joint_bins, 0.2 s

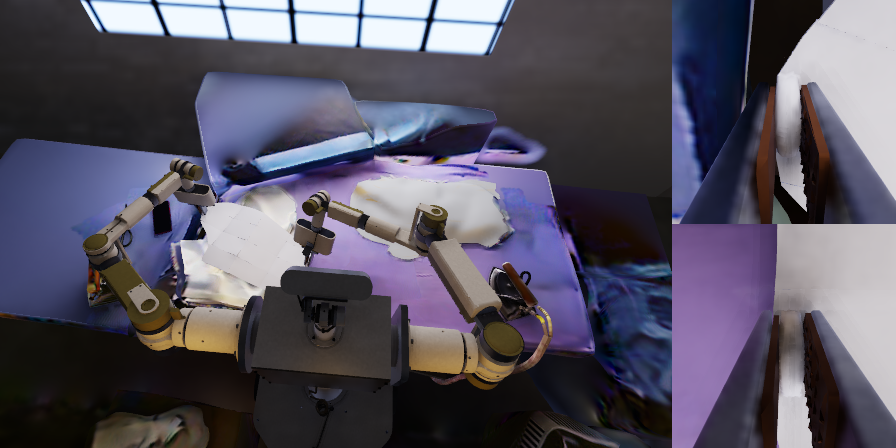R joints -19 109 -45 -82 -84 84, 374 102 49, -39 16 -91, 37 93 0, 8. L joints 16 39 -69 -85 75 -14, 563 562 41, 1 0 -100, -8 -100 0, 9. Camera -168 -22 1323, 49 2 -87, 8 -100 2

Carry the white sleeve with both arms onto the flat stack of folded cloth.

127 129 130 127 128 128 0 128 128 129 128 128 129 0
